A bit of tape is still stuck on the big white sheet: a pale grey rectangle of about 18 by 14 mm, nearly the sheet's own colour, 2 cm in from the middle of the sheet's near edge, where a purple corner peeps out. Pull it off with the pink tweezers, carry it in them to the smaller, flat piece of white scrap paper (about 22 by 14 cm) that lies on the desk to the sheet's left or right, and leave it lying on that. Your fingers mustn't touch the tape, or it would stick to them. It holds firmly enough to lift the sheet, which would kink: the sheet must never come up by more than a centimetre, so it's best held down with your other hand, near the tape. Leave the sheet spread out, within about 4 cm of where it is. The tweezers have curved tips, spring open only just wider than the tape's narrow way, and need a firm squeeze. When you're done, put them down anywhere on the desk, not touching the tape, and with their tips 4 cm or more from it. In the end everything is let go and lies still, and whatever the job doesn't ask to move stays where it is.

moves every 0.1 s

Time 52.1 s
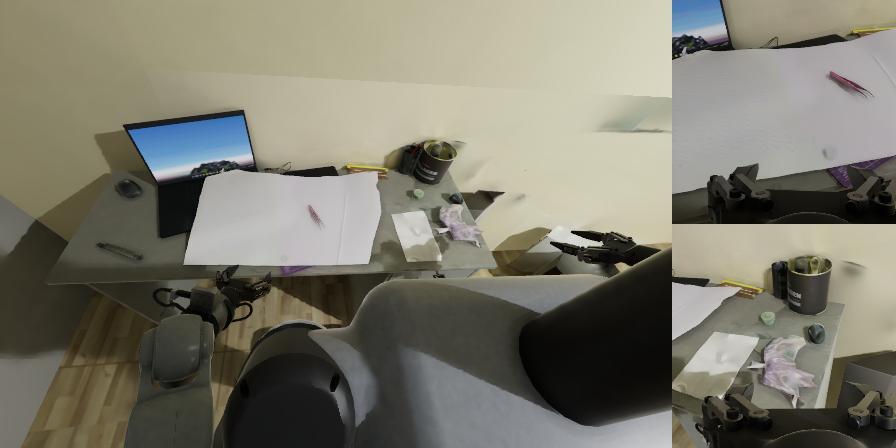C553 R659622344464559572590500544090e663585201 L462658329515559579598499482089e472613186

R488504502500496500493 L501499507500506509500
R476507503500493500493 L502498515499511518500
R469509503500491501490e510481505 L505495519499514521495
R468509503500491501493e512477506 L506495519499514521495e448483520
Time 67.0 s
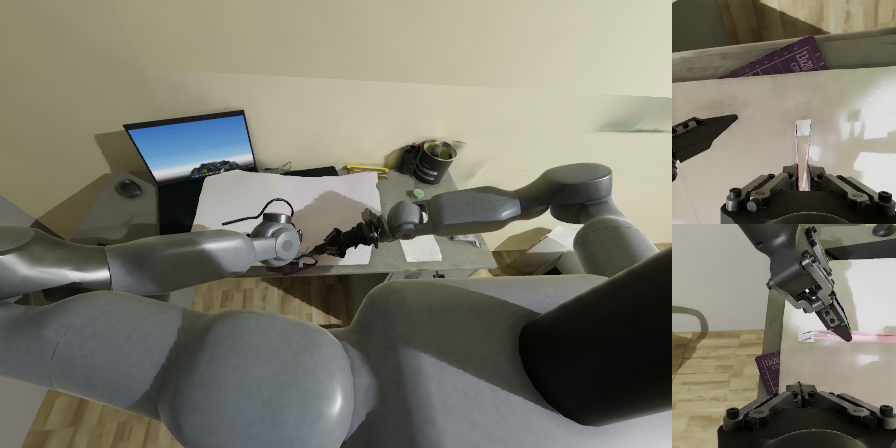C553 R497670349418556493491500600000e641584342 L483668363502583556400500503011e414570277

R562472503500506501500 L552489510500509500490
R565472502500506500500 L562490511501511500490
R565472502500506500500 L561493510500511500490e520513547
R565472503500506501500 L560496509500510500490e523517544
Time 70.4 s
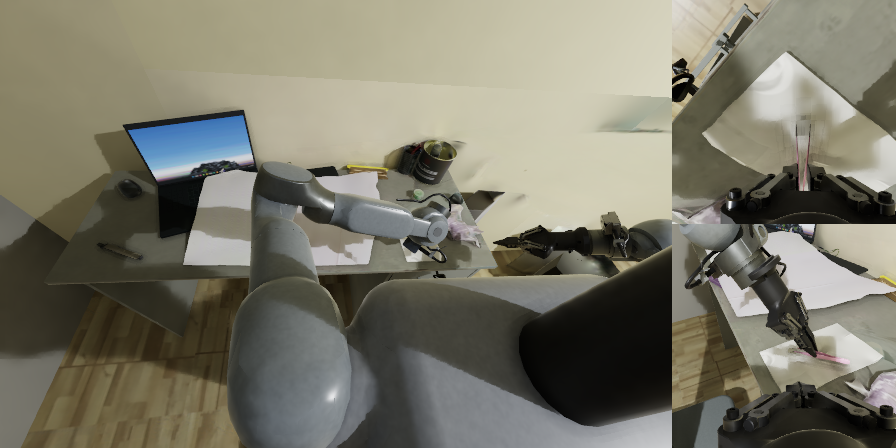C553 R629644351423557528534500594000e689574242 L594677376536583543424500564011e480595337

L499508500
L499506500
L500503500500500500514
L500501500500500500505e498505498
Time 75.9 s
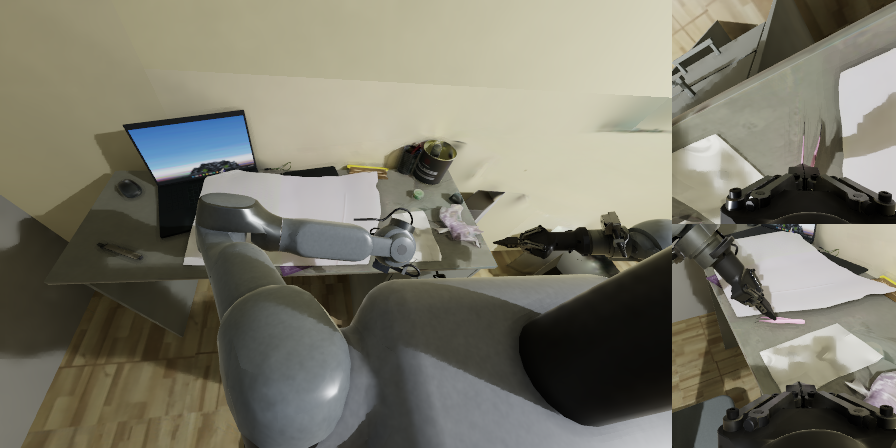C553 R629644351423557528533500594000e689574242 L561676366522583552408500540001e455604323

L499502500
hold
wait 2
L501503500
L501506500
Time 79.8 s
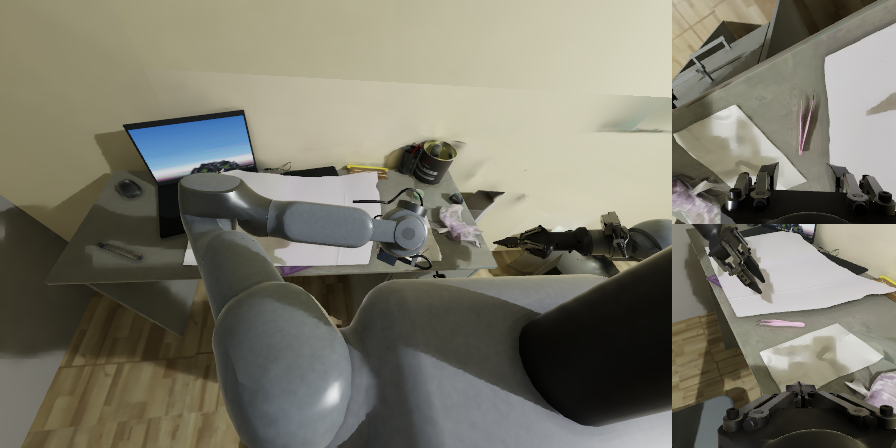C553 R629644351422557528533500594000e689574242 L558655361522583551408500540049e452594325

done
